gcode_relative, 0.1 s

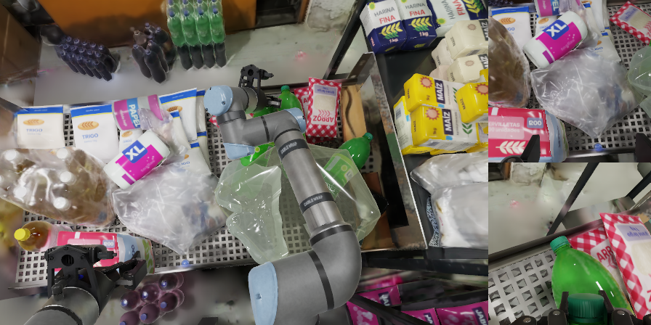R 866 -69 146, 38 -56 -74, -42 -82 40, 31. L 379 306 414, 46 0 -89, 0 -100 0, 87. Camera 365 46 1082, 29 -1 -96, -3 -100 0

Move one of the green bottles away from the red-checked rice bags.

T1 G91 G1 X-2.7 Y0.0 Z5.5 A-0.2 B-1.0 C-0.2 S0.1
